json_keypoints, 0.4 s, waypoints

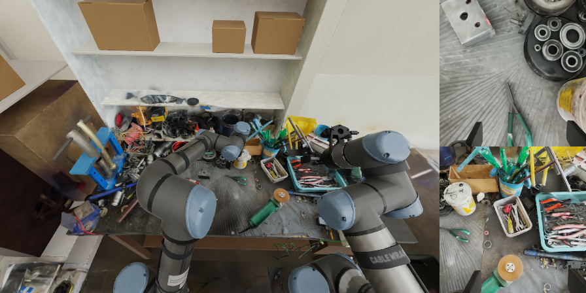R 375 -363 437, 50 1 -87, 0 -100 -1, 87. L 583 -64 135, 6 9 -99, 86 -51 1, 87. Camera -49 12 985, 67 0 -74, 2 -100 2
{"right": {"points": [314.9, -363.9, 540.5, 374.6, -309.2, 436.9, 375.0, -416.7, 436.2]}, "left": {"points": [575.7, -74.8, 254.4, 628.8, -91.9, 135.4, 536.5, -37.1, 134.7]}}

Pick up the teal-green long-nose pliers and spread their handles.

{"left": {"points": [548.7, -156.1, 196.5, 605.3, -161.9, 78.0, 508.0, -116.5, 78.0]}}
